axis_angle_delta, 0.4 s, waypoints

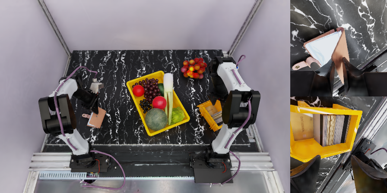R 253 -360 143, -26 -44 -86, -72 -50 47, 56. L 258 300 66, 1 -44 -90, -45 -80 39, 13. Camera -172 14 963, 50 1 -86, 0 -100 -1

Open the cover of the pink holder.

right position: 0.4 -0.9 -1.3; rotation: -0.05 -0.39 -0.92 5.6; gripper: 7.5
left position: 0.6 2.8 -1.6; rotation: 0.85 -0.28 -0.45 5.7; gripper: 0.0
